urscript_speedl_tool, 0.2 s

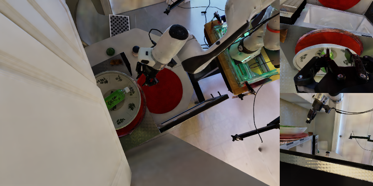R 6 811 190, -37 88 -29, 62 0 -78, 45. Camera 1249, 0 99 15, 100 0 0

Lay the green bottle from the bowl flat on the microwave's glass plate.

speedl(in_tool([-0.039, -0.042, 0.040, 0.01, -0.03, 0.05]), a=5)
rq_move(125)
